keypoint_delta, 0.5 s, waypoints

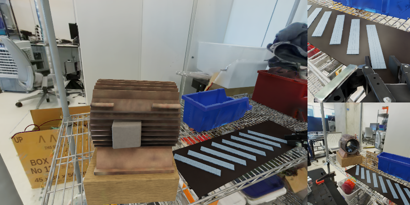R 569 348 484, -83 40 40, 44 0 90, 36. Camera 365, 3 42 91, 100 -7 0

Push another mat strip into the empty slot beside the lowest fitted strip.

R498498499517500532485500466
